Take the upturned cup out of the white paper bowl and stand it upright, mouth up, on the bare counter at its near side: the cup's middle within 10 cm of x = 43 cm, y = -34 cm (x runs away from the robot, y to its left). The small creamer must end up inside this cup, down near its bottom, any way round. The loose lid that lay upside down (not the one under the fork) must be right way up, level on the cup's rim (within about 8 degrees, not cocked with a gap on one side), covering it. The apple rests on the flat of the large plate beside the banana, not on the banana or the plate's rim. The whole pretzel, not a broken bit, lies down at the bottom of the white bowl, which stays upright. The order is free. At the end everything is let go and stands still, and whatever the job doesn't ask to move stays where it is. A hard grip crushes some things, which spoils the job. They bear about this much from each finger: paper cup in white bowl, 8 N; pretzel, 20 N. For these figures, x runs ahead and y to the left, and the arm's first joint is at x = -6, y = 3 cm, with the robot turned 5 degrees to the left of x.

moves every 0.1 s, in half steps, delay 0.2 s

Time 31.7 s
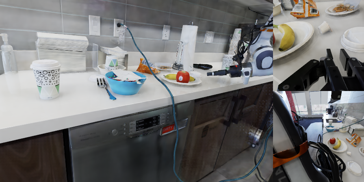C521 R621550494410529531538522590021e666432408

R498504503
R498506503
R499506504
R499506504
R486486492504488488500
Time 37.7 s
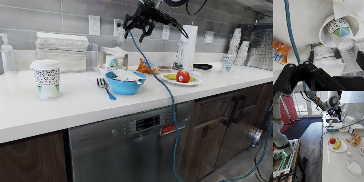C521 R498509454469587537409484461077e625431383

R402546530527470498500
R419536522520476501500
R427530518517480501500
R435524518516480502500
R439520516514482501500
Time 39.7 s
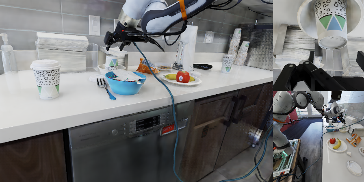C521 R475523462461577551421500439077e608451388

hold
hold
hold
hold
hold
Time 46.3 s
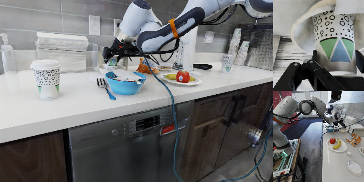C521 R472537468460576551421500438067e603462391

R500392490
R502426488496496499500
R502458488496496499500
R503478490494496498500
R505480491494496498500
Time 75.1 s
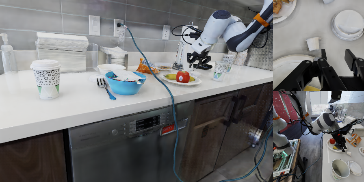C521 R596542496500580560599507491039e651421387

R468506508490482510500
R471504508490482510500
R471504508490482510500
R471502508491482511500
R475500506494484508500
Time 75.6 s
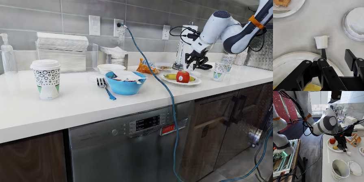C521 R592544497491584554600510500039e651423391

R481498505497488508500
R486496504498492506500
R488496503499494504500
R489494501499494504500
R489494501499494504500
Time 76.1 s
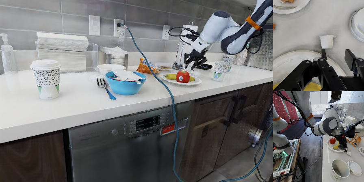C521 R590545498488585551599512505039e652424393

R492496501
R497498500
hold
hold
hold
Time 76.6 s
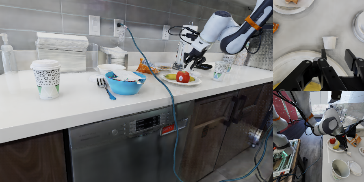C521 R589544498485585551599513507039e652424394

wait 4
R496512512500504500500
R491524524500508500500
R492524527502508501500
R490530533502510501500
R490528533503508500500
R491526531503508500500
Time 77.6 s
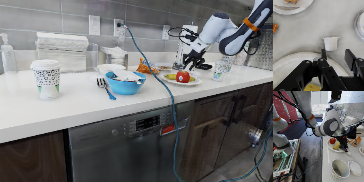C521 R588547500485585550599515505039e651426396

R492524527504506498500
R493520522504504498500
R495518519
R496516518
R498516516
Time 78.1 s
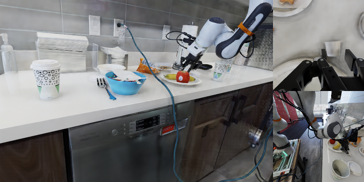C521 R587551502486586550599515503039e649429400

R496514515
R496508512
R496504512
R497500510
R498498509
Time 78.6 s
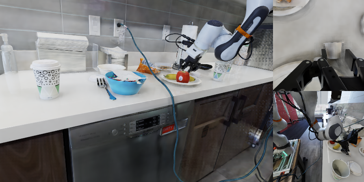C521 R586555504486586550599514503039e647431402

R498496509503502500469
R498496509503502500469
R499498507503502500472
R499500504503502500481
R500500503503502500487
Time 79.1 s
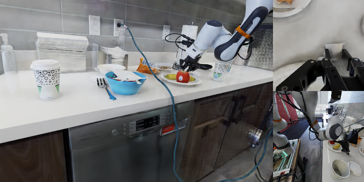C521 R586554504486585551599514503025e647431402

R500500500500502500487
R500500500500500500487
hold
hold
hold
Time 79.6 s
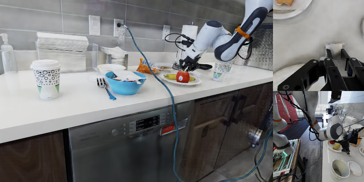C521 R586554505487585552599514502022e646431402

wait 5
R503466502
R506434505497502500490
R523406500492514501490
R545392492484524500490
R561396477478532498490
R571406462473536499490
R573416453470538499490
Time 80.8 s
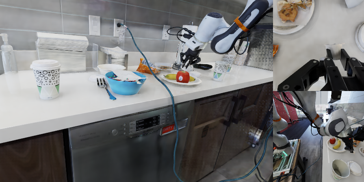C521 R587543509488586549598518493021e651428399

R571422449469538501490
R573426450469538501490
R572428455469538501490
R576434458469538501490
R579442461468538502490
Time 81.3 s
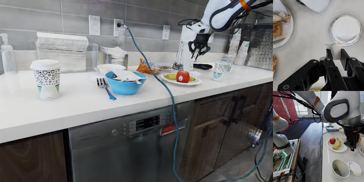C521 R600528506496593536592518464021e656421389

R585456460469538504490
R589468461469536504490
R571478465475528503490
R573486466476528504490
R571490465478526505490
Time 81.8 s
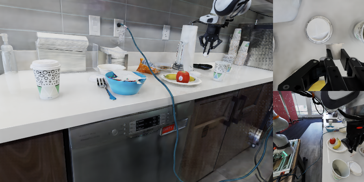C521 R618519503501598519578511438021e659418385

R573492463479526504490
R552490467483520502490
R542488467485518503490
R532488466485516503490
R532488466486514502490
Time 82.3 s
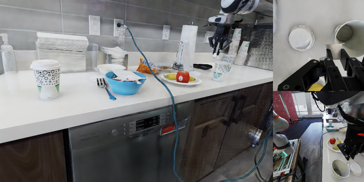C521 R630520501501599510569507428021e661418385

R529488470486514502490
R525488471489512501490
R520486472490510503490
R517488472490508503490
R515488471490508503490
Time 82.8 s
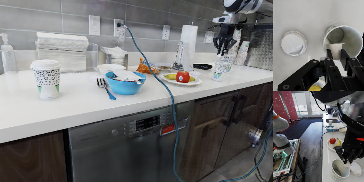C521 R637520500501600505563503422021e663418385

R515486471490508503490
R511486473490508503490
R505486474490506503490
R500486474492504501490
R496486476493504502490
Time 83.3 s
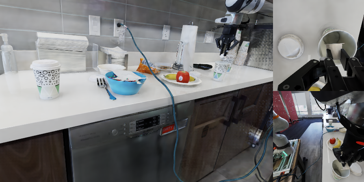C521 R640520499501600503560502420021e663418385

R496488476493502502490
R496488476493502502490
R496488479
R497490488
R498494493
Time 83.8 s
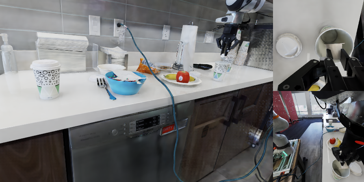C521 R640519497500600500559500419021e663418385

R498500496
R498504499
R498504499
R498504499
R498504499
R498504499
R498504499
R498504499
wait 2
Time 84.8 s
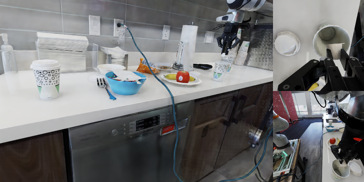C521 R640518496500600499559500419021e663418383

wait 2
R500522503
R503544502
R502564504
R503576510
R501558511
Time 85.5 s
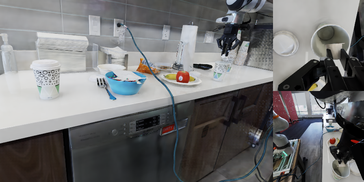C521 R640521495500600498559499419021e663418384

R503552512
R504544514
R504542514
R506532512
R506530512
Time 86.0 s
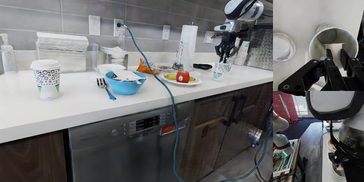C521 R639531494499600498559499419021e663419387

R507526513
R507526513
R507522513
R507522513
R506522515505500497490
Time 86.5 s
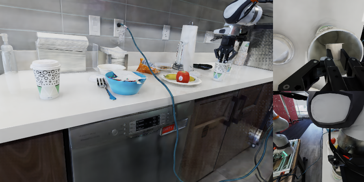C521 R639535494498600498559499419020e663420389

R508524516505500497490
R509522515505500497490
R507516513
R507512513
R507508513504500495490
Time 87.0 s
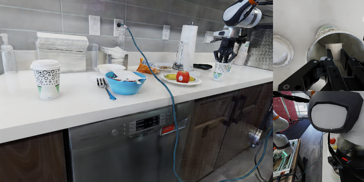C521 R639538494498600498559500419020e663420390

R507506513504500495490
R507506513504500495514
R507504513504500495509
R505504509502500497509
R502502507
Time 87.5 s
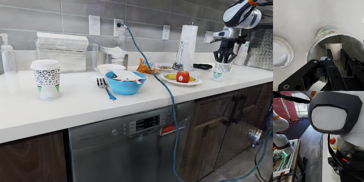C521 R640539495499600499559500419024e663421391

R500500503
hold
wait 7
R500464500500516500500
R500430500500532500500
R498406499499544502500
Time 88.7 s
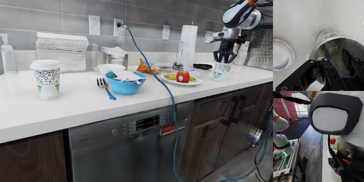C521 R640539496500600500558500419029e663421391

R497394490497548500500
R487418490496552502540
R478448493496552502540
R471476498495552503540
R469492501495552503540
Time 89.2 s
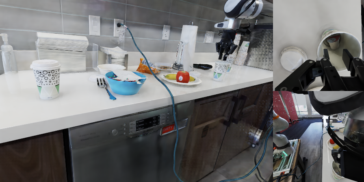C521 R640526499501600502534502406036e663419388

R469496506495554503540
R470498509493554505531
R470498512493554505523
R470498515493554505514
R468498515493554505505
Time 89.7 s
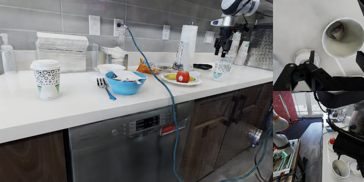C521 R634523502501600503497503400084e661420389

R465500515493554505500
R461502517492552504500
R457504519492552504500
R453506524493554505500
R450508527495554503500
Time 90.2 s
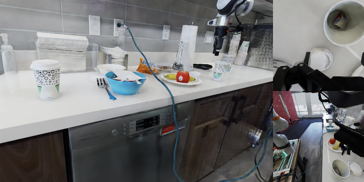C521 R630523506501600503467503406089e659422393

R449510529495554503500
R450510531492554504500
R450510531492552504500
R451512533493552505500
R454528530493554505500
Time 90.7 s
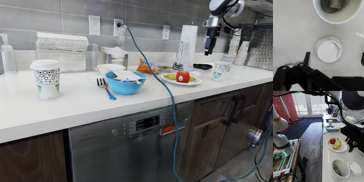C521 R621525512501600503437503423089e656427400

R457546525493554505500
R466568517492548504500
R474584513495544503500
R480584512496536505500
R484580510499530504500
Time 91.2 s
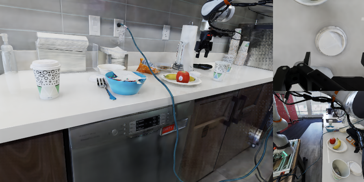C521 R614533516502600501415502447089e651433407

R487568510499526504500
R488556506499522504500
R489544504498518506500
R489532504498514506500
R492526504499508504500
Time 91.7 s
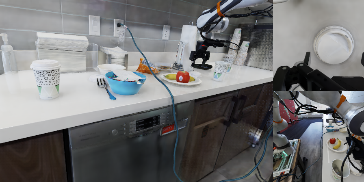C521 R612548518502600500407502463089e648439412

R492520504499506504500
R492520501499504504500
R492520501499502504500
R494520501
R494520501499502504500
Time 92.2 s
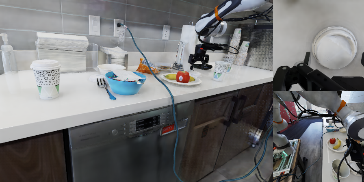C521 R612552518502600500406502466089e647441413

R494516501499502504500
R496510499499502504500
R496504499499502504500
R496500499499502504500
R496500499499502504500
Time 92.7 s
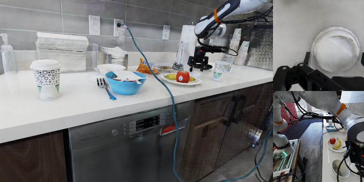C521 R612555518502600500406502466089e647442414

R494500498499502504500
R496500499
hold
hold
hold
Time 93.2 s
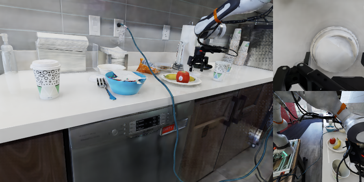C521 R611555518501600500405501468089e647443414

hold
R500506497
R500510497
R501516496
R501518496
R502518494
R502518494
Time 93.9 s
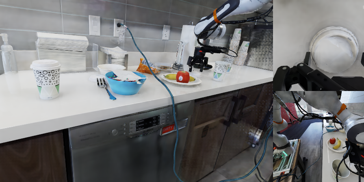C521 R611557519500600500405500467089e647443415

R503512492
R503508492
R503504492
R502502494
R502502494
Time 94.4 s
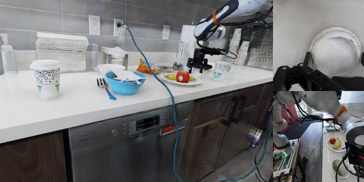C521 R611559519500600500405500467089e647444415

R502500494
R502500494499500502477
R501498496499500502477
R502496497500500500479
R502496497500500500483
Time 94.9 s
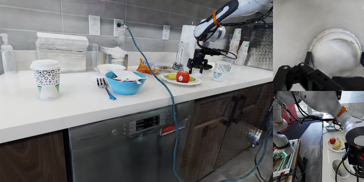C521 R611559518500600500406500467086e647444415

R502496497500500500483
R502496497500500500483
R502496497
R502496497
hold
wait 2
